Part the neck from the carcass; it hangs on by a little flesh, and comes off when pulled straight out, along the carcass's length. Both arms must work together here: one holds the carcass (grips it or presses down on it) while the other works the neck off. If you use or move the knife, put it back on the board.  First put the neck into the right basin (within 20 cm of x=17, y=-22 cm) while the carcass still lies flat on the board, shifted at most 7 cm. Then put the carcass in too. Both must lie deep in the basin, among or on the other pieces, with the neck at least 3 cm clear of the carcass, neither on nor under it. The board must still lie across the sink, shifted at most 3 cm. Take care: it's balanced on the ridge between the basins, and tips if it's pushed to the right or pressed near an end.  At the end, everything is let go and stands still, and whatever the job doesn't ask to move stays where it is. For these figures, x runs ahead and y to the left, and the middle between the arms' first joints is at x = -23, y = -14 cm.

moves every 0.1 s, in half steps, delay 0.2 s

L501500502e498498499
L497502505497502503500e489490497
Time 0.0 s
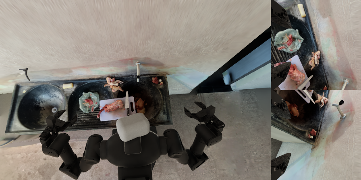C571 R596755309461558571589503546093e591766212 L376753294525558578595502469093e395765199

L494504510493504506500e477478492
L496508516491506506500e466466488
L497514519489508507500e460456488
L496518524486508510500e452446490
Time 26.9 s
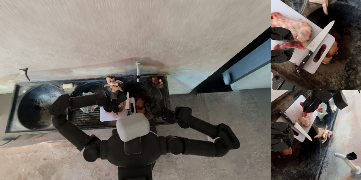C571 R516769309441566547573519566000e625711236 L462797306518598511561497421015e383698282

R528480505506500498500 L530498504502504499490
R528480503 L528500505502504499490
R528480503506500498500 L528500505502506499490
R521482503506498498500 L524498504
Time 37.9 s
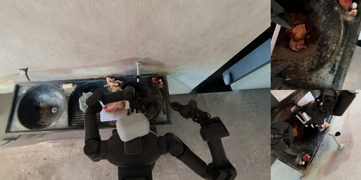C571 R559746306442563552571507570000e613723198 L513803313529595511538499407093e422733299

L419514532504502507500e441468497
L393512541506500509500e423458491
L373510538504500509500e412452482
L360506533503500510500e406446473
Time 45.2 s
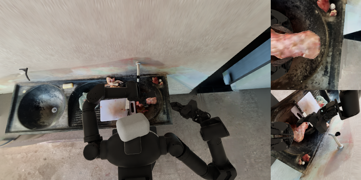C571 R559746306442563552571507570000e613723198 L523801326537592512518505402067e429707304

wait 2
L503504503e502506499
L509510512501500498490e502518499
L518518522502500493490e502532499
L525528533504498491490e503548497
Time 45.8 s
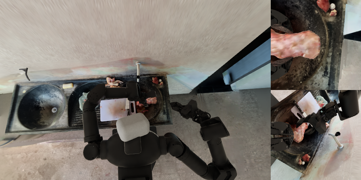C571 R559746306442563552571507570000e613723198 L523802327537592512518505402067e429709304

L528538542503498489490e505562495
L524546545503498489490e504574491
L517558547504496491490e505580486
L508568545502494493490e505584480
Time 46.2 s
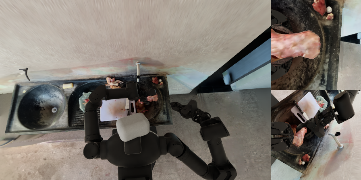C571 R559746306442563552571507570000e613723198 L527809335543589515518508402067e430718303

L496578540501494496490e506586476
L486586533499492498490e504584470
L475592521498492501490e504578468
L470590512499494502490e503570466
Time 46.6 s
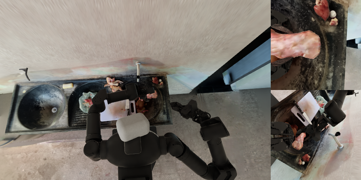C571 R559746306442563552571507570000e613723198 L526825347545587520522511403067e431736298

L466584505497494503490e503560466
L468572496497494503490e502550470
L476556494497496503490e502536477
L486534493e502522485
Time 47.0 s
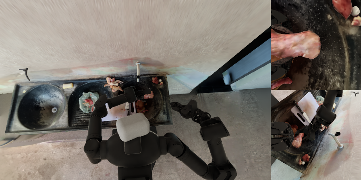C571 R559746306442563552571507570000e613723198 L520840349542588521525511404067e432747293

L494512500e502510493
hold
L501496504
hold
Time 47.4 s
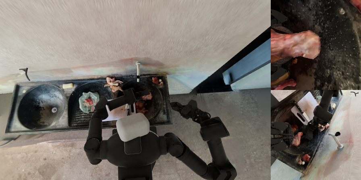C571 R559746306442563552571507570000e613723198 L517846348540589520526510404067e432752290

hold
L503508503
L505518505
L506522500
L508520498
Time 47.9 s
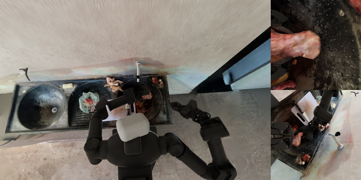C571 R559746306442563552571507570000e613723198 L517847349541589521527511404067e433752290

L506514498
L504510499
L503506497501500502527
L501504498501500502527
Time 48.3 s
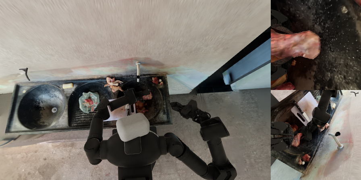C571 R559746306442563552571507570000e613723198 L518850349541589521526510404067e435753289

L501502498501500502524
L499504498500500500512
L499504498
L497504497
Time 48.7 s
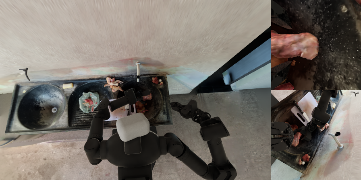C571 R559746306442563552571507570000e613723198 L519850349540589521526511404093e436753289

L496504499
L498502499
L498474501
L500448500
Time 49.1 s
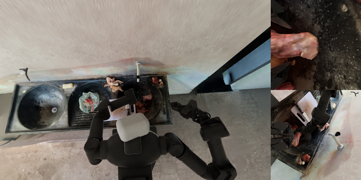C571 R559746306442563552571507570000e613723198 L519850349540589521526511404093e436753289

L505414497
L505398486
L505394472
L504398460
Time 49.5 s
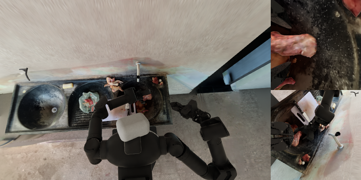C571 R559746306442563552571507570000e613723198 L518837346539590521527510404093e431750291

L505404447
L506404445
L508408444e489490505
L507410447e497490505
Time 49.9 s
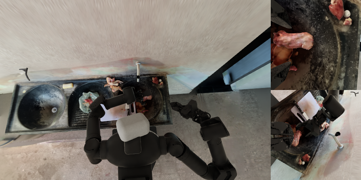C571 R559746306442563552571507570000e613723198 L517819336539590521527511404093e426748292

L500424463
L504438468
L509466479
L505486497e500490506
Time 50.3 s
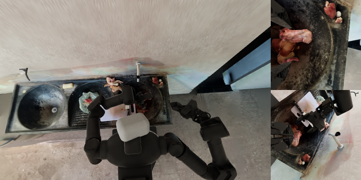C571 R559746306442563552571507570000e613723198 L517806328539590521527511404093e425747292

L502496501
hold
hold
hold
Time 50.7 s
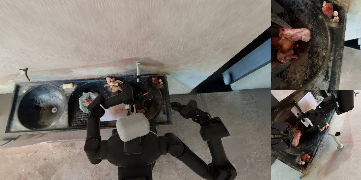C571 R559746306442563552571507570000e613723198 L518803326540589521526511404093e425746293

hold
hold
hold
hold
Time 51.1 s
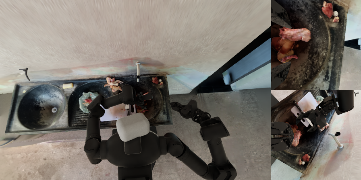C571 R559746306442563552571507570000e613723198 L518803326540589521527511404093e425746293

hold
hold
hold
hold
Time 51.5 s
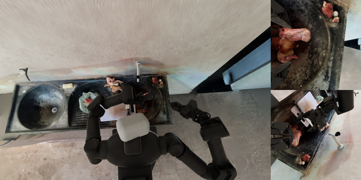C571 R559746306442563552571507570000e613723198 L518803326540589521527511404093e425746293

hold
hold
hold
hold
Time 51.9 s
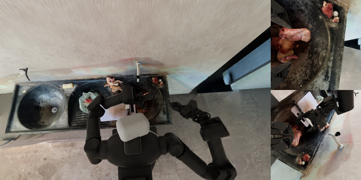C571 R559746306442563552571507570000e613723198 L518803326540589521527511404093e425746293

done
